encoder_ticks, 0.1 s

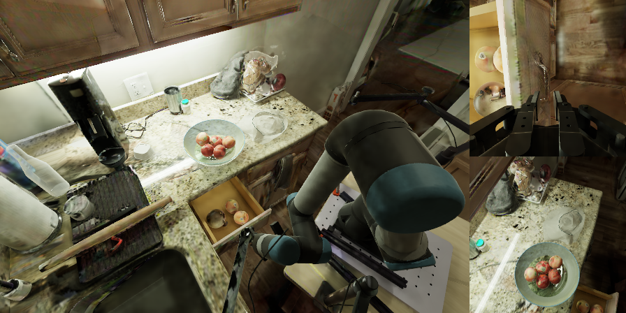R joints -138 -58 142 -189 -113 146, 285 309 -53, 43 -13 -89, -85 26 -45, 19. Camera 153 578 832, 41 -49 -77, -77 -64 0
479,1385,3669,-100,766,3709,19

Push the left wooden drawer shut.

470,1522,3649,-247,730,3688,19
